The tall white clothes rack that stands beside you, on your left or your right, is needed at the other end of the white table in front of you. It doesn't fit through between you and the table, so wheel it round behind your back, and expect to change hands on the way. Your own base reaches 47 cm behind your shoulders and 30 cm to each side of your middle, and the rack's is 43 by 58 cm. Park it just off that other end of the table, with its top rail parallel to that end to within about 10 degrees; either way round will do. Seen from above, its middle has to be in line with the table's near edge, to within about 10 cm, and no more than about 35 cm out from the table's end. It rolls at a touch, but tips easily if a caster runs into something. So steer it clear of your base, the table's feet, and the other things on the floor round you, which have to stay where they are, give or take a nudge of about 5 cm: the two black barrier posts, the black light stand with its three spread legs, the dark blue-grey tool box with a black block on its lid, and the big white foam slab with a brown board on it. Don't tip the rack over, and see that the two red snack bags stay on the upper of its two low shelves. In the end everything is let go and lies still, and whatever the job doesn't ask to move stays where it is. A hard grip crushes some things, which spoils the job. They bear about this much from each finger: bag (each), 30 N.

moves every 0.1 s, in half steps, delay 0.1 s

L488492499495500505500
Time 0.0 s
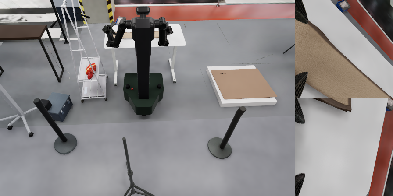C551 R582921916508569572597479510095e553873792 L386902898531564571569536437094e399867773

L476484497491502511500
L456468499487504521500
L444462497482504528500
L438456498480504532500
L440456499480506532500
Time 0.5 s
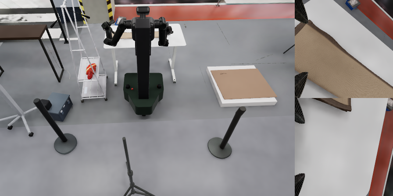C551 R582921916508569572597479510095e553873792 L376897896521576561562538431094e391862776

L438460496478506532500
L436464494478504532500
L436466494478504534500
L438468494476506533500
L440472495476506533500
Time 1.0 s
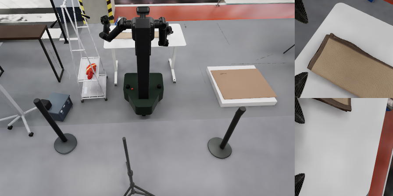C551 R582921916508569572597479510095e553873792 L360888894500590544548539421094e378850784

L440472495478504534500
L442476493478504532500
L442476493476504531500e470442529
L443478491476504533500e474444529
L441478491476506533500
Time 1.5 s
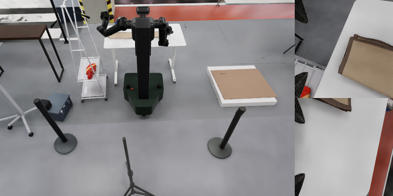C551 R582921916508569572597479510095e553873792 L346881892475594525534533412094e370837792

L447482491476506531500
L445482491478504534500
L447484491478504534500
L449486490476504531500
L449488492476504531500e501480526
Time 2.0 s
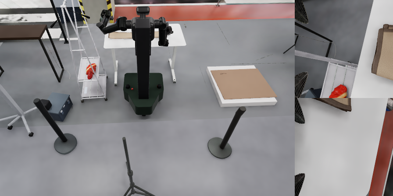C551 R582921916508569572597479510095e553873792 L333877889452587509523523405094e369831799

L453490492476504531500e503482525
L468494494485502520500
L474496495488502517500
L472496495486504518500
L472498495486502518500
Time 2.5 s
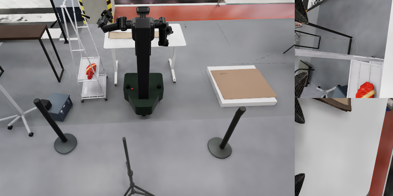C551 R582921916508569572597479510095e553873792 L322875887432573497516510402094e370828804

L484498498493500511500
L488500499493502509500
L486498496493502509500
L484500496493502509500
L486498498493502509500
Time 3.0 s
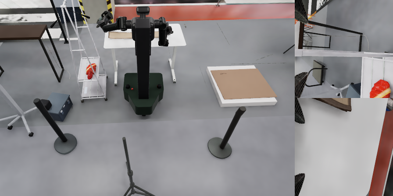C551 R582921916508569572597479510095e553873792 L317874886425565492513504401094e371828806

L486498498493502511500
L486500498493502511500
L492502499495500505500e499490508
Le497488506
L496496501
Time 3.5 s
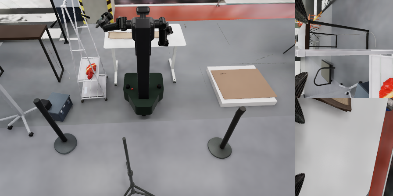C551 R582921916508569572597479510095e553873792 L314874886420559490512499401094e371828807

L496498500
hold
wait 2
L489498495
L477496491
L458492483498500502488
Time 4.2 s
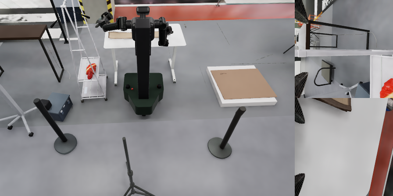C551 R582921916508569572597479510095e553873792 L313874885420559490512500401094e371827807

L448492480498502500488
L440492479500500500479
L438494478500500500484
L440498481500500500479
L440496481500498500485
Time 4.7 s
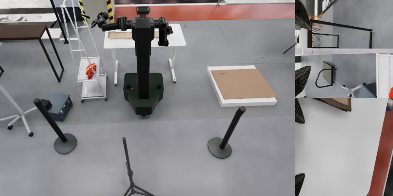C551 R582921916508569572597479510095e553873792 L299872881420559491511499401073e368824804

L445498485500498500478
L453496490500498500484
L461498491500500500489
L480498498
L484500496500500500485
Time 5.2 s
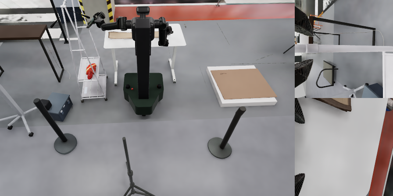C551 R582921916508569572597479510095e553873792 L288872878420559491511499401050e367822804

L482500498500500500486
L480500496500498500489
L486500500
L488502501
L488502501
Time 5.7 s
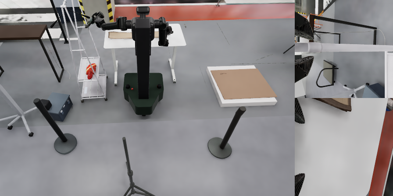C551 R582921916508569572597479510095e553873792 L284872877420559490512499401036e368821805

L486502498
L492502501
L498502502500500500464
L502502502500502500464
L502502502500502500472
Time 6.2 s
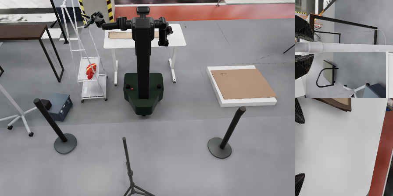C551 R582921916508569572597479510095e553873792 L281872877420559490512499401022e368821806

L502502500500500500485
L502502500500500500485
L500502500500500500485
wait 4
L499502494
L497500488
L495502473
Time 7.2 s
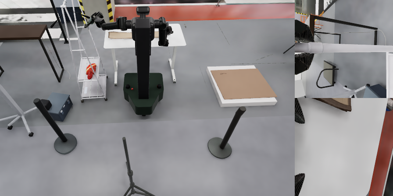C551 R582921916508569572597479510095e553873792 L281872877420559491511500401016e368821805

L492502463
L488500450
L487500442
L489500440
L489500440
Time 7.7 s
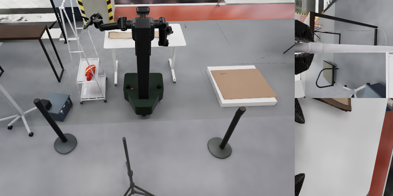C551 R582921916508569572597479510095e553873792 L279872868420559491511500401016e363818795

L491500442
L493500445
L493500443
L495500441498496502490
L495500441
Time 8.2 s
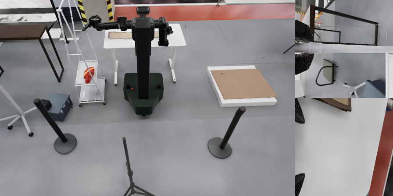C551 R582921916508569572597479510095e553873792 L278872855420559491511501401016e359809783

L497500443
L497500441496498500490
L497500439
L497500439498496500490
L500500437
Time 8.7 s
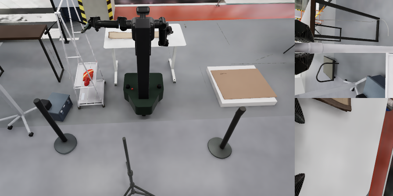C551 R582921916508569572597479510095e553873792 L277872842420559490513500401016e358798776

L500500437496494500490
L501500440496494500490
L504500438498494500490
L502500436498494500490
L502500438498494500490
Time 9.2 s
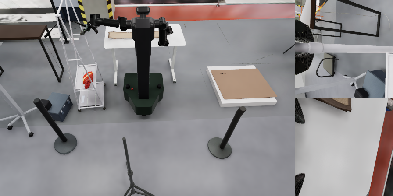C551 R582921916508569572597479510095e553873792 L277872829420559487516500401016e359789771

L505500440498494500490e507462489
L508500438498494500490e509462489
L508500438496494500490
L506500438496494500490
L506500436498494500490
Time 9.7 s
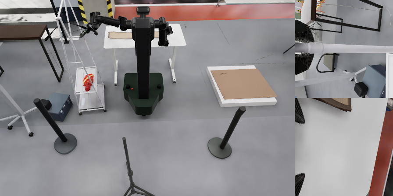C551 R582921916508569572597479510095e553873792 L278872817420559485519500402016e361781768

L508500434498492500490
L510500437498492498490
L510500439498492498490
L510500437498492500490
L512500439498492500490
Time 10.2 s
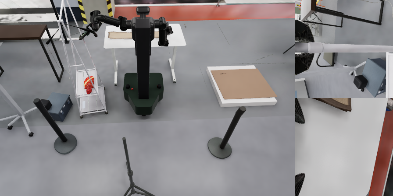C551 R582921916508569572597479510095e553873792 L280872804421559481523500403016e363776764

L512500437498492498490
L512500437500492498490
L512500437500490500490
L512500437498490500490
L514500439498492498490
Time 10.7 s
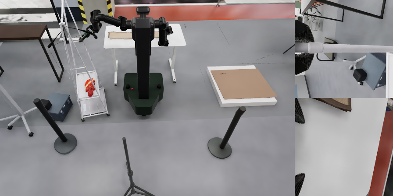C551 R582921916508569572597479510095e553873792 L282871790422558477528500404016e365772760

L514500437498492498490
L516498437498490500490
L516498437498490500490
L516500435500490500490
L510500455500492500490
